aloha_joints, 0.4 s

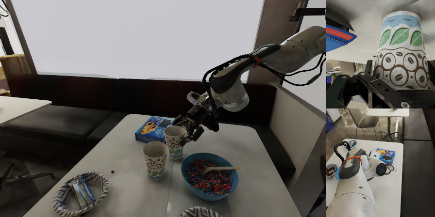R joints -72 75 56 -120 -6 162 -99, 601 40 83, 32 75 -58, -91 41 3, 81. Camera 330 500 461, 53 -74 -41, -82 -58 -1
[-1.250, 1.304, 0.981, -2.099, -0.105, 2.829, -1.726, 0.92]

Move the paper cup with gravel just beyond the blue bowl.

[-1.243, 1.306, 0.964, -2.103, -0.119, 2.862, -1.744, 0.92]
